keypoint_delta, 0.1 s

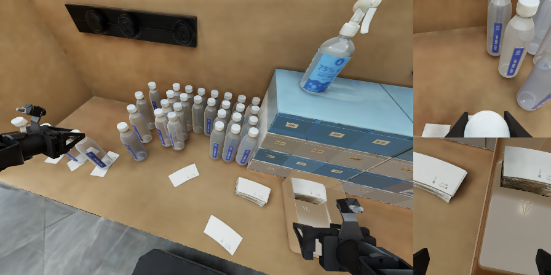R 287 425 50, 1 82 57, 100 0 -2, 94. L -412 376 303, 33 53 78, 92 0 -39, 31. Base. Camera 571, 2 78 62, 100 -3 0

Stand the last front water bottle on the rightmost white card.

R487506505487508477495507498 L500502500488499506512499495 B500500500
